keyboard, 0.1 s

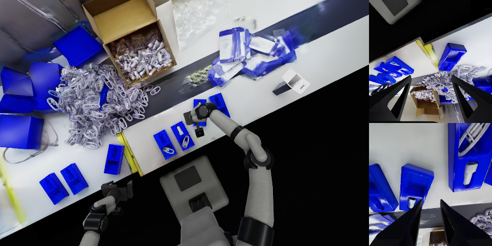R 49 997 136, -3 100 6, -95 -1 -30, 38. L -307 904 -199, -1 93 38, -100 0 -2, 89. Camera 1079, 0 99 11, 100 0 0

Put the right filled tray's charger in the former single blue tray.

R> d6 r1 w7 e2 z2
